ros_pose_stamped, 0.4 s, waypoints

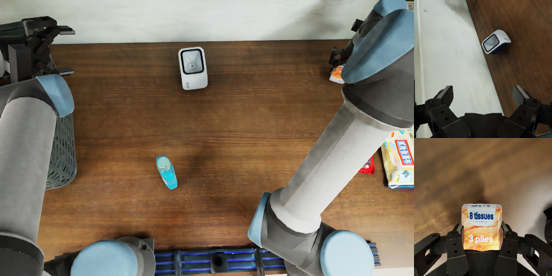R 593 -452 45, 1 0 -100, -46 -89 -1, 45. L 465 341 337, 55 -58 -60, -56 27 -78, 85. Camera 19 57 894, 37 -4 -93, -4 -100 2
right_pose: {position: {x: 0.5928, y: -0.4522, z: 0.0455}, orientation: {x: -0.972, y: 0.237, z: -0.003, w: 0.003}}
right_gripper: {position: 0.0450}
left_pose: {position: {x: 0.4650, y: 0.3411, z: 0.3368}, orientation: {x: -0.420, y: 0.788, z: -0.433, w: 0.120}}
left_gripper: {position: 0.0848}

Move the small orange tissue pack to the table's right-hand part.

right_pose: {position: {x: 0.5910, y: -0.4521, z: 0.0419}, orientation: {x: -0.971, y: 0.238, z: -0.001, w: 0.003}}
right_gripper: {position: 0.0049}
left_pose: {position: {x: 0.4648, y: 0.3411, z: 0.3368}, orientation: {x: -0.420, y: 0.789, z: -0.432, w: 0.121}}
left_gripper: {position: 0.0850}
